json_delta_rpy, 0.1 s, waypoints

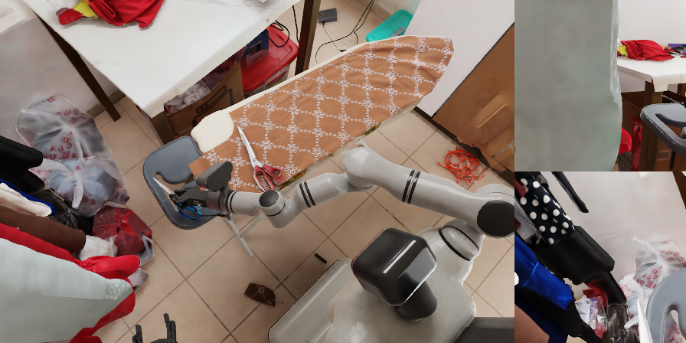R 559 173 70, 75 42 -51, 17 -87 -47, 15. L 328 418 97, 89 -37 -27, -37 -93 2, 62. Camera 171 223 1034, 27 -26 -93, -68 -73 0

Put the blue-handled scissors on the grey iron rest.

{"right": {"position": {"x": 4.6, "y": 5.3, "z": -31.4}, "rotation": {"roll": -0.5, "pitch": 0.2, "yaw": -0.2}, "grip": 0.00}}
